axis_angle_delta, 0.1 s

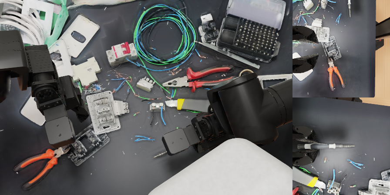R 224 -90 19, -2 18 -98, 100 8 0, 17. L 348 185 132, -26 0 -97, 0 100 0, 29. Camera 161 61 1077, 19 -6 -98, -31 -95 0

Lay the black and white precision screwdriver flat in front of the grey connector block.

right position: 0.0 0.0 0.0; rotation: -0.33 -0.64 0.69 0.1; gripper: 0.0
left position: 0.0 0.0 0.0; rotation: 0.33 -0.65 -0.68 0.1; gripper: 2.9
